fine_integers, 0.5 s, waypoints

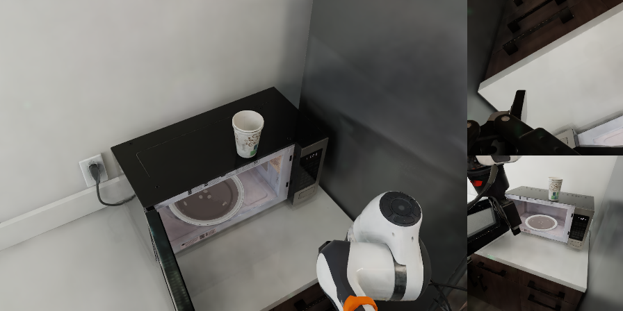R 342 -152 337, 27 -7 -96, 39 92 4, 88. Camera -77 287 1253, 66 -25 -71, -35 -94 0
34194,-15151,33710,5862,28012,-187,8840

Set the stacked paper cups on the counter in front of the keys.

40326,-9911,34426,12811,25209,7035,8840
